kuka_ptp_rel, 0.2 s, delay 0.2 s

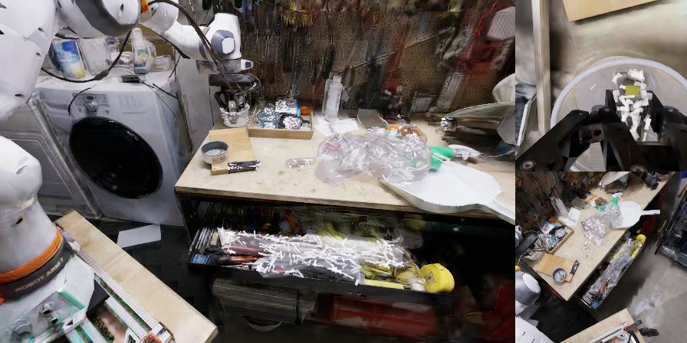R joints 15 44 -7 -76 5 120 -25, 726 131 38, -1 0 -100, -52 85 0, 33. Camera 22 -509 453, 64 48 -59, 59 -81 -2

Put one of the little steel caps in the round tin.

PTP_REL {A1 0.05, A2 -2.02, A3 -0.19, A4 0.57, A5 -0.19, A6 -2.38, A7 0.02}
GRIP(44.5)
